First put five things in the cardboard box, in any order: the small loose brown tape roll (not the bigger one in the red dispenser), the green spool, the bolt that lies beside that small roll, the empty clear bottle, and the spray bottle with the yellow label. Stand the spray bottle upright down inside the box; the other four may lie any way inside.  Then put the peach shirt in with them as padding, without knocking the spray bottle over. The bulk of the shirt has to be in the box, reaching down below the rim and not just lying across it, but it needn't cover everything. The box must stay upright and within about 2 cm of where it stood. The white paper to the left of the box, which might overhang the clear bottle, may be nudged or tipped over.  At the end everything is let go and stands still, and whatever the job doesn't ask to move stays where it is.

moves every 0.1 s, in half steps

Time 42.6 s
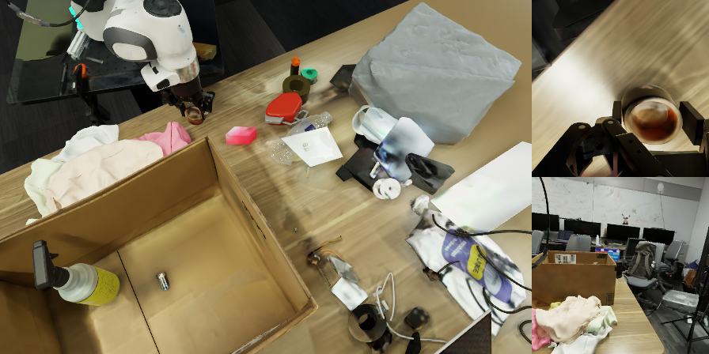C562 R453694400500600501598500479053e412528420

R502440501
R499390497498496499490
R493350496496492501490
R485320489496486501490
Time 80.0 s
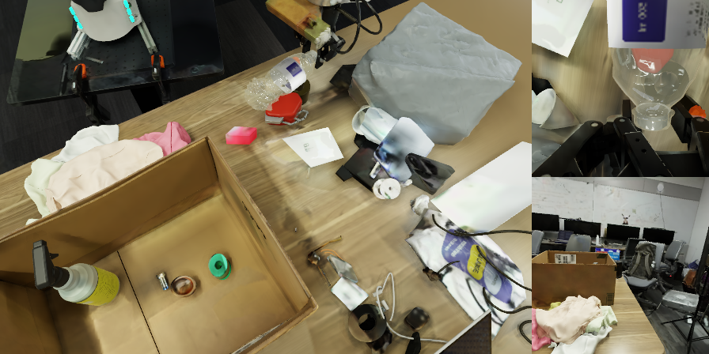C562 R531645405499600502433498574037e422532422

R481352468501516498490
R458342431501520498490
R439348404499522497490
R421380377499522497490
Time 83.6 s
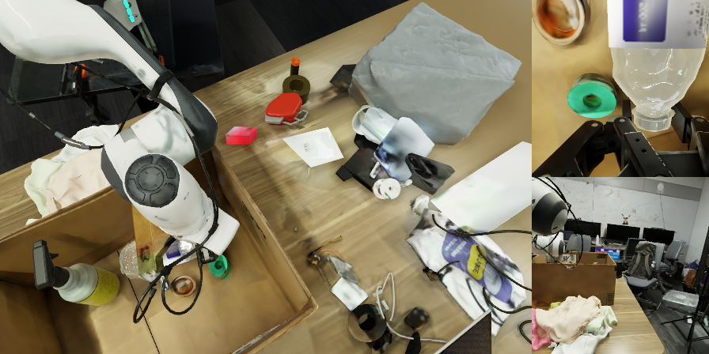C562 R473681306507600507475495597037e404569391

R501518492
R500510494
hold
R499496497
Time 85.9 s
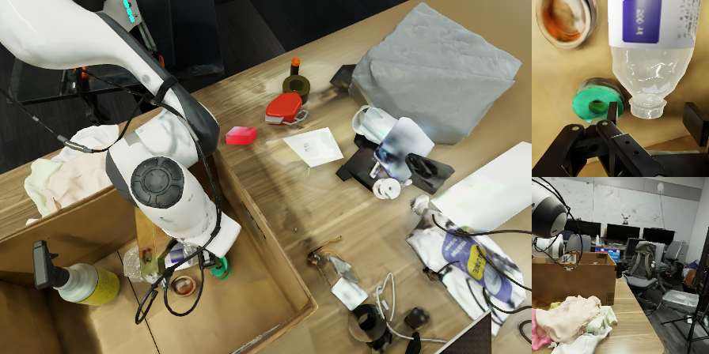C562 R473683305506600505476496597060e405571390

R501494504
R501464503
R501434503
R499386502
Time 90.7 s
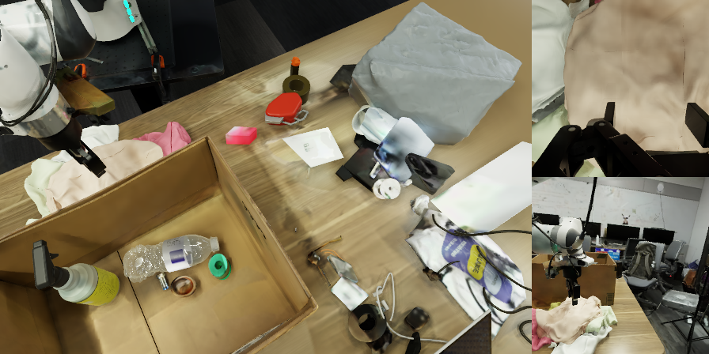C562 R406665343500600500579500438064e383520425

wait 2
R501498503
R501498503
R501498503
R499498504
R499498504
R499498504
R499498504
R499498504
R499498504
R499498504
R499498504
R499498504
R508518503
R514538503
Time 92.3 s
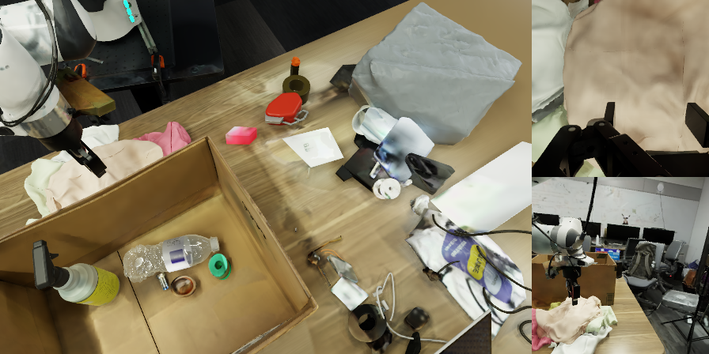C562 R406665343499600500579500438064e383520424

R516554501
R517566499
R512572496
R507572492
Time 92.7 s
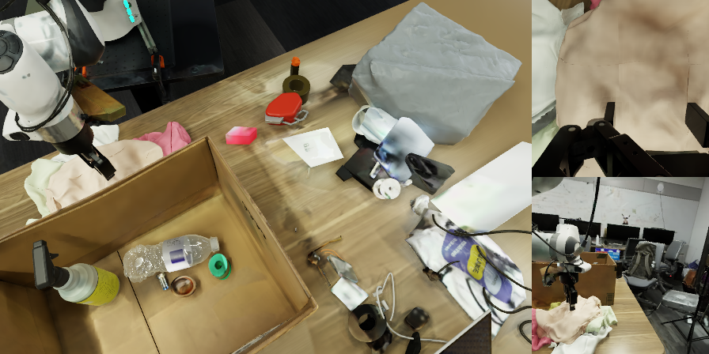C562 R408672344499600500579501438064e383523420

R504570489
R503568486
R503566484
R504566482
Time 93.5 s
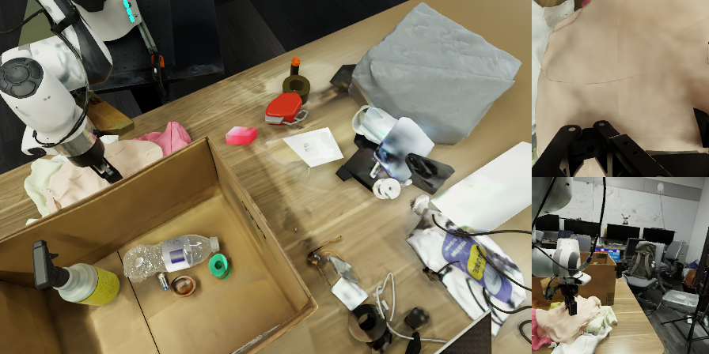C562 R408684344500600500579500438064e384529412

R500516487
R500516487
R501514490
R500512494
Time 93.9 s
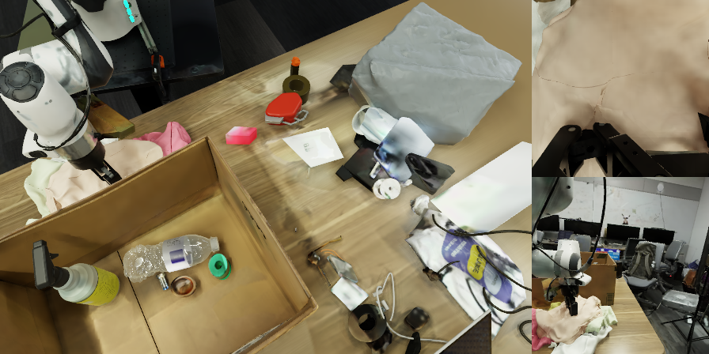C562 R408685343500600500579500438064e384530411

R499506496
hold
hold
R502496501
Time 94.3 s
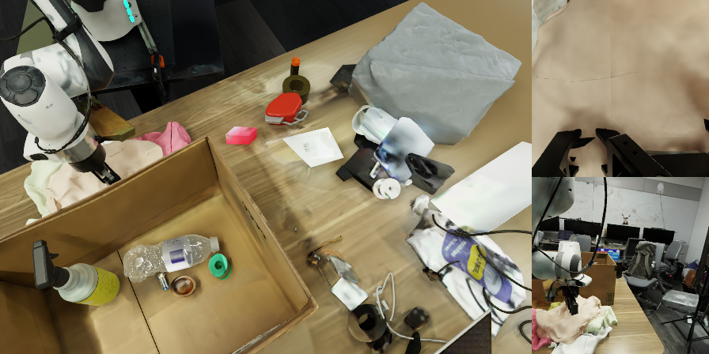C562 R408686343500600500579500438064e384531410

R502496501
R501496503
R499496502
R499496502
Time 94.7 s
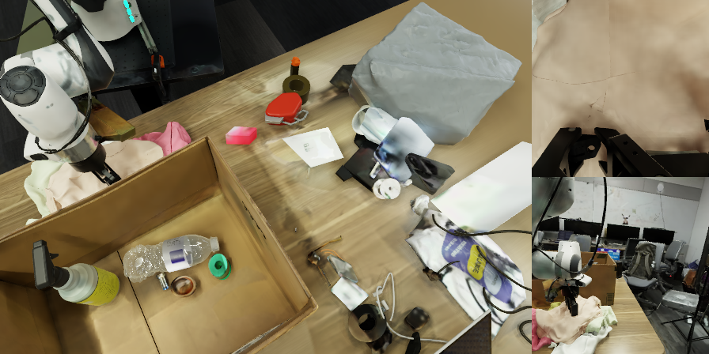C562 R408686343500600500579500438064e384531410

R499496502
R499496502
R499496502
R499496502
R499496502
R499496502
R499496502
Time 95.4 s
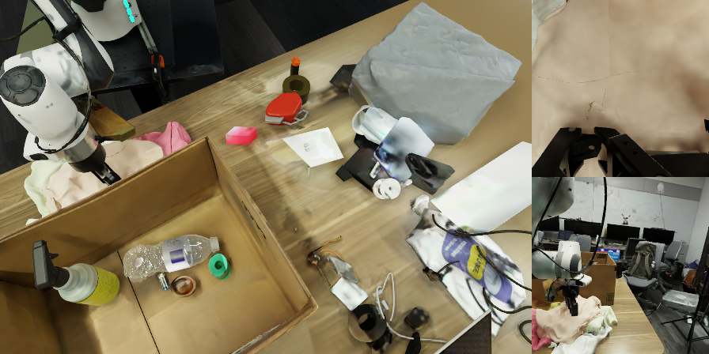C562 R408686343500600500579500438064e384531410

R499498504
R499498504
R501500504
R501500504
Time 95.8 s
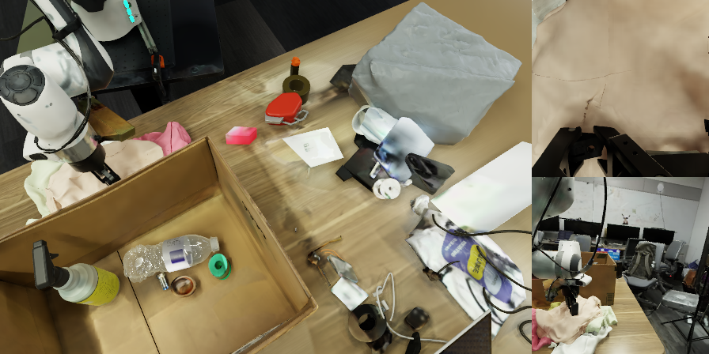C562 R408686342500600500579500438064e384531410

R500500506
R501500504
R501500504
hold
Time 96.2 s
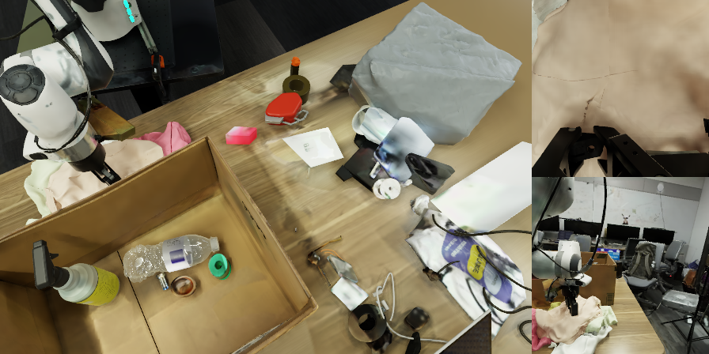C562 R408686343500600500579500438064e384531410

hold
hold
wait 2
R500500500501500498460
R500500500501500498460
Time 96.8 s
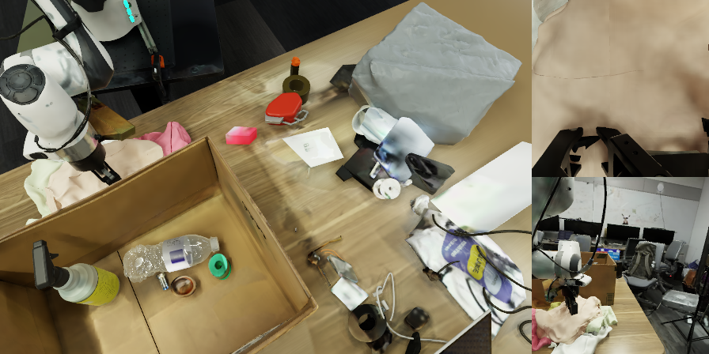C562 R408686343500600500579500438058e384531410

R500500500501500498460
R501500498501500498460
R501500498501500498460
R497504501501502498462
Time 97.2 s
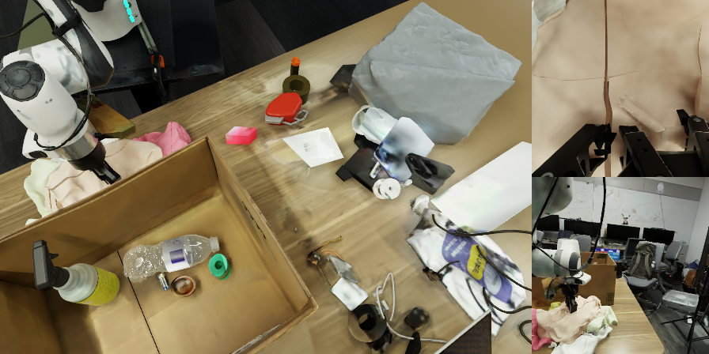C562 R409684342500600499579500439033e384530411

R494512504503502499468
R494512504503502499468
R497512501503500499468
R499510502
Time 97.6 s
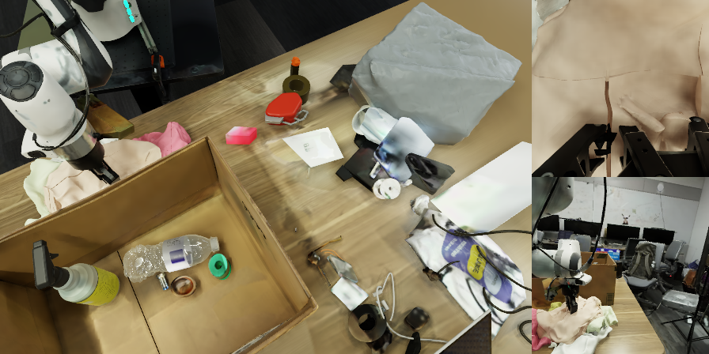C562 R408685343500600500579500438033e384530411

R502510501
R502510501
R502508501
R502478501
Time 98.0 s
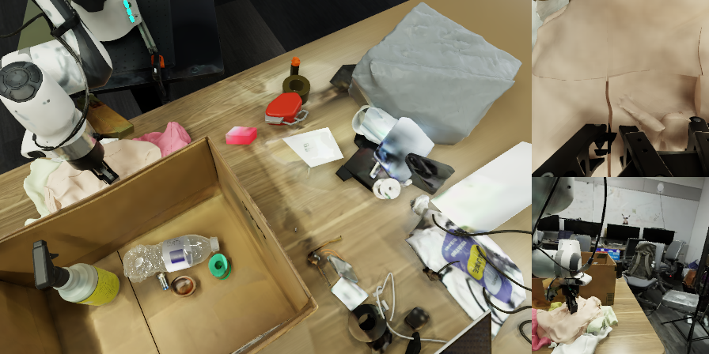C562 R408685343500600500578500438033e384530411

R502448501
R500414500
R500382500
R497348503499502504490
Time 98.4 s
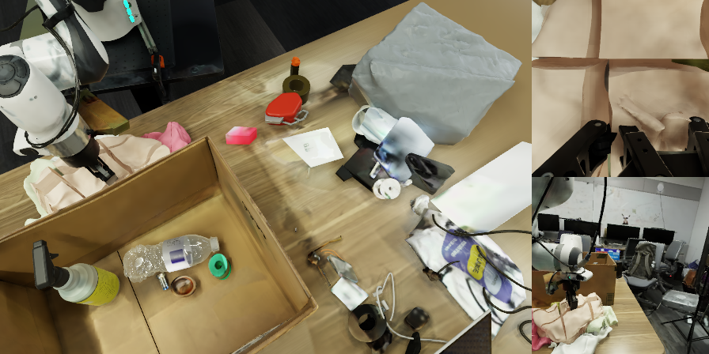C562 R409678342502600501578499437033e383527416

R492326510499506504490
R488304517498508506490
R486292523498510506490
R485286527496512505490
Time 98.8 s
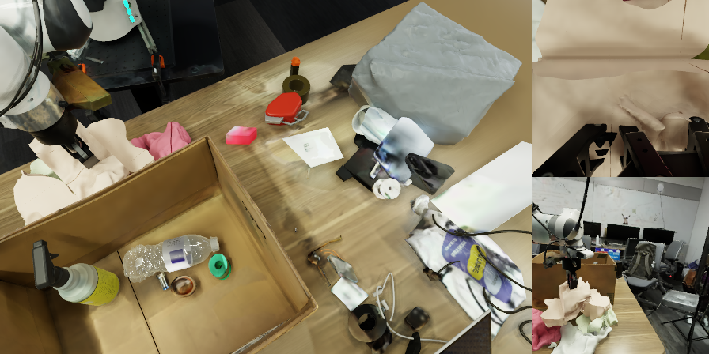C562 R408654342502600502574500432033e384516431

R486286529496514505490
R485288531496514505490
R486290529497514503490
R494290517497516503490
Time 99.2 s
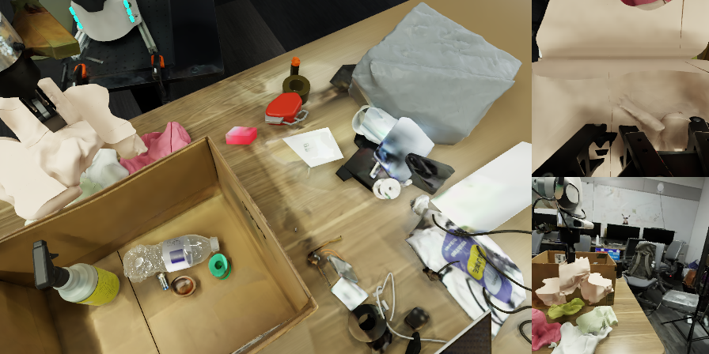C562 R406626345501600502568501426033e388509451

R502290507497518501490
R522296486497520501490
R540302469497524501490
R568328441494520498490
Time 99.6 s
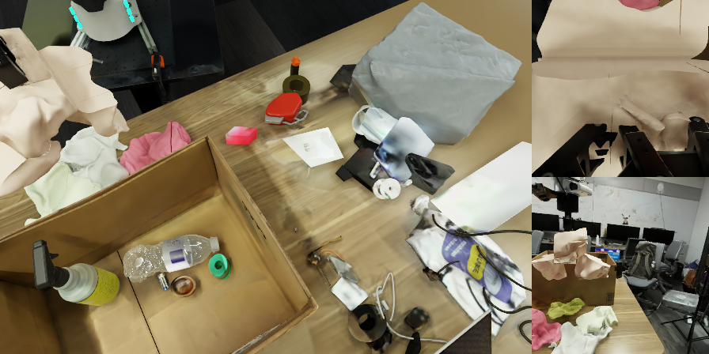C562 R409598344500600500561500420033e390508460

R591350419493516496490
R613388396493510496490
R625420379494506494490
R630454364495504496490
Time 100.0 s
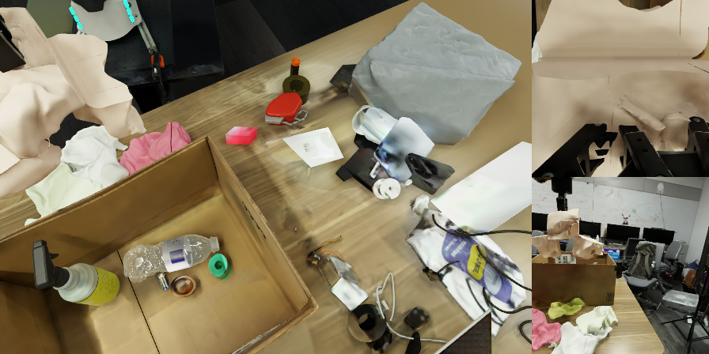C562 R425583332504600495557493418033e390510451

R630474356494502498490
R632486352494504498490
R632490350494504498490
R634490351492504497490
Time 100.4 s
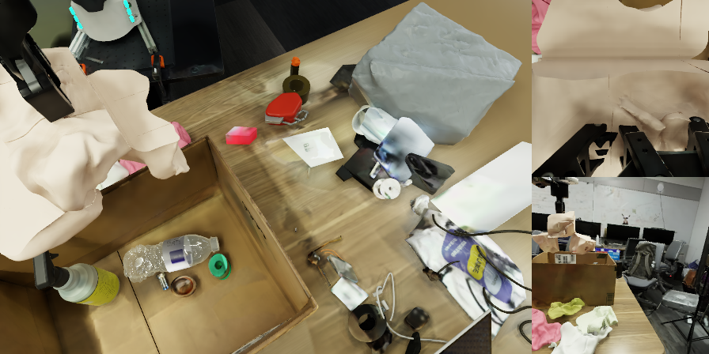C562 R442583315506599492557490419033e390516432

R634490351492504497490
R624512362492504497490
R613536371494506498490
R580568400497506501490
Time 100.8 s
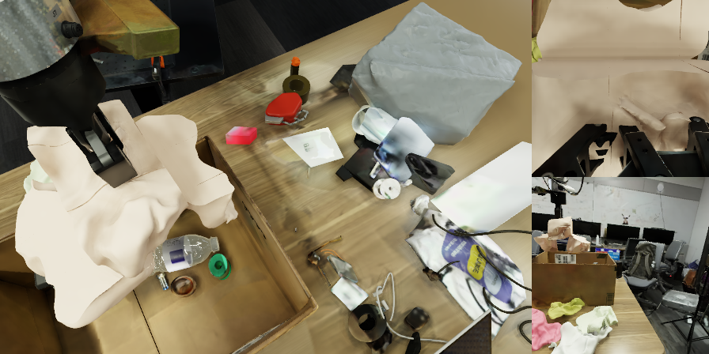C562 R461588298509599490558487420033e399532411

R554594427501506504490
R529608453502506507490
R515608469501506509490
R508604475497506509490
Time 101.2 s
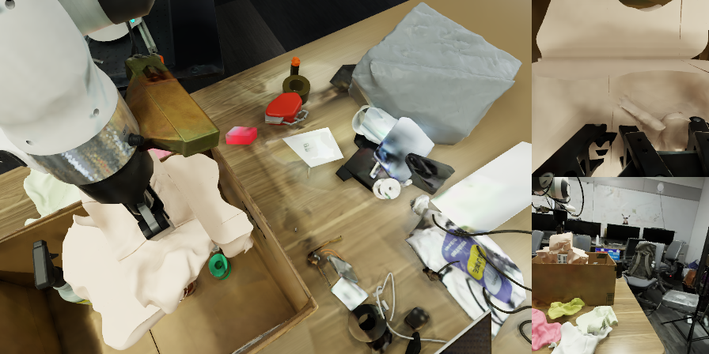C562 R467611291508600496557492418033e405548400

R510602478495504509490
R510602482494504511490
R509600486494502511490
R509594486494502511490
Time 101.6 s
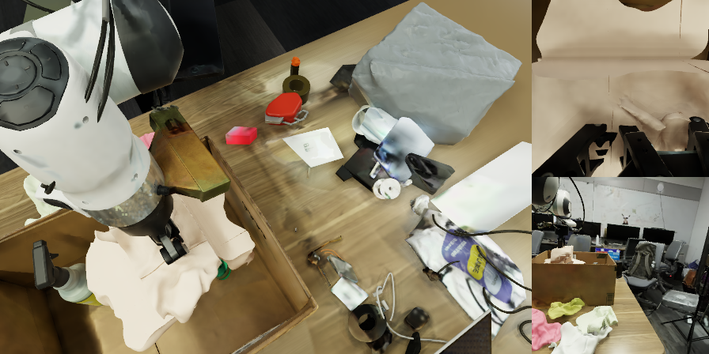C562 R467630290507600499557495418033e405554397

R509588486492502510490
R507584485492502510490
R506584487492502510490
R506572487492502510490
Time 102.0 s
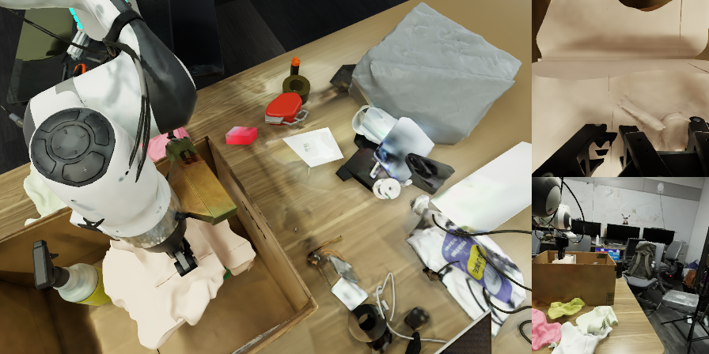C562 R467645290506600501556498417033e406560394

R507564485491502508490
R509532486491500508490
R509514486491500508490
R509514486491500508490
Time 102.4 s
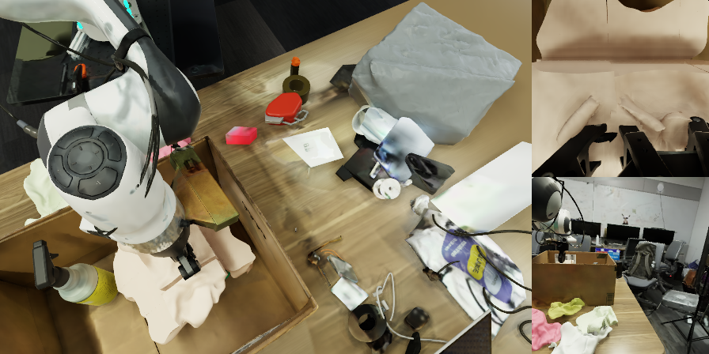C562 R467651290505600502556498417033e407563393

R509514486491500508490
R507514485491500508490
R507514485491500508490
R507514485491500508490
R507514485491500508490
R507514485491500508490
R507514485491500508490
R507514485491500508490
R507514485491500508490
R507514485491500508490
R507514485491500508490
R507514485491500508490
R507514485491500508490
R507514485491500508490
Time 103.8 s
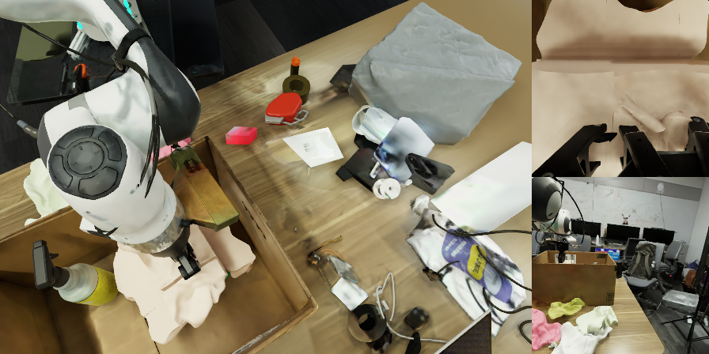C562 R467651290505600502556498417033e407563393

R507514485491500508490
R507514485491500508490
R507514485491500508490
R507514485491500508490
R507514485491500508490
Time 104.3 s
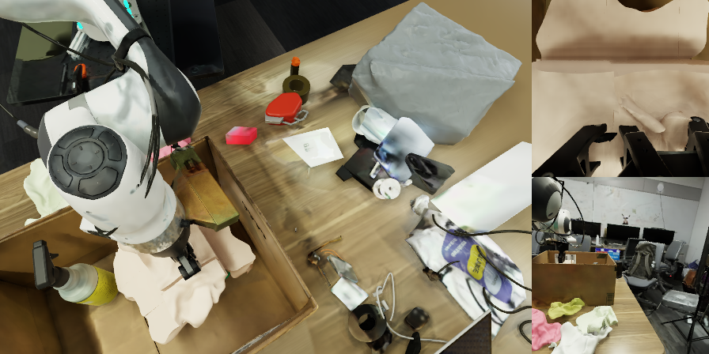C562 R467651290505600501556498417033e407563393

R506514487491500508490
R506514487491500508490
R506514487491500508490
R506514487491500508490
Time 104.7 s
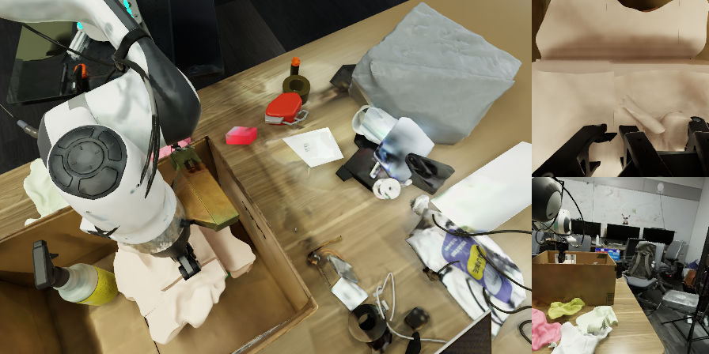C562 R467651290505600501556498417033e407563393

R506514487491500508540
R506514487491500508540
R506514487491500508540
R506508487491500508540
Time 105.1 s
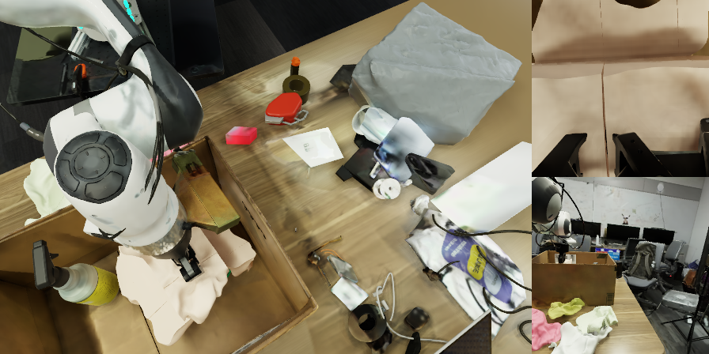C562 R467654290505600501557498418052e407564393

R508496488491502508536
R507484492494502504528
R503482492497502503520
R496484494497500501512
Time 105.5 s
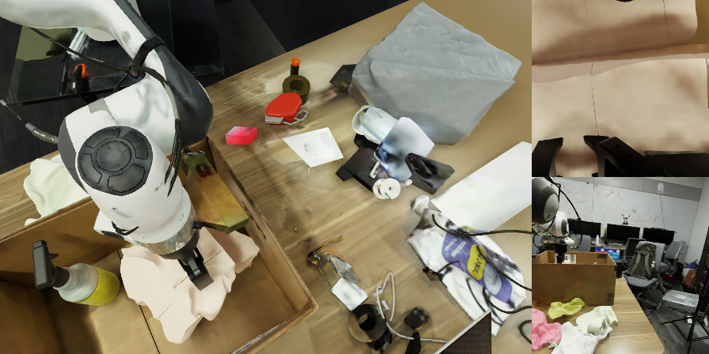C562 R469654288502600497556496417083e409565394

R492490499
R492494504
R494496504
R496498507
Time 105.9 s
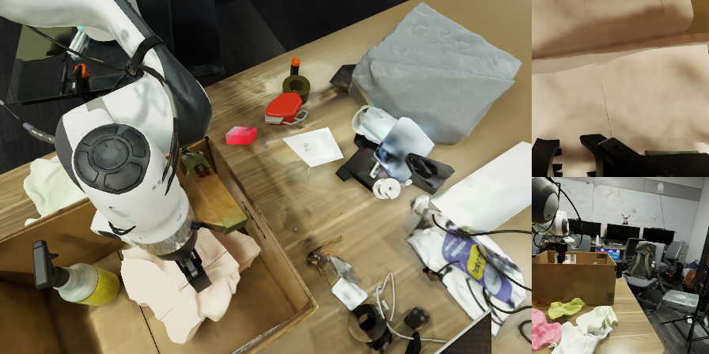C562 R468653288502600496556496417084e409564394

R496500507
R496500507
R497500508
R497500508
